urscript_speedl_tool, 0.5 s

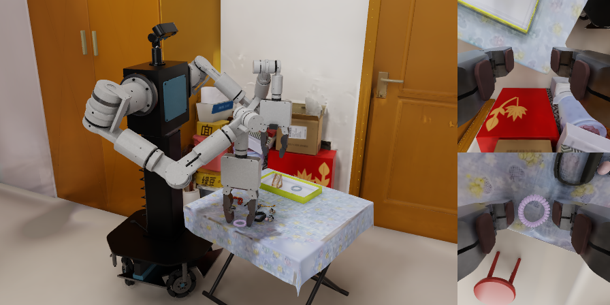R 47 861 1543, 0 100 0, 92 0 -38, 73. L 231 762 2062, 0 100 0, -93 0 36, 71. Camera 873, 0 34 94, 100 0 0

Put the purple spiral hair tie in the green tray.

speedl(in_tool([0.001, -0.001, 0.004, -0.01, 0.00, 0.00]), a=5) # right
rq_move(128) # right
speedl(in_tool([0.000, 0.000, 0.000, 0.00, 0.00, 0.00]), a=5) # left
rq_move(78) # left
